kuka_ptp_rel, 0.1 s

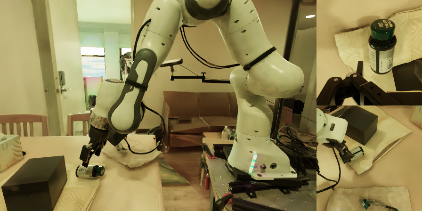R joints 19 33 -9 -127 7 180 9, 618 82 96, 34 -2 -94, 4 100 0, 77. Camera 259 616 460, 16 -96 -22, -99 -16 2

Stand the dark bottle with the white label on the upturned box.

PTP_REL {A1 -1.79, A2 1.58, A3 1.46, A4 1.03, A5 -0.22, A6 0.76, A7 -1.69}
GRIP(78.0)
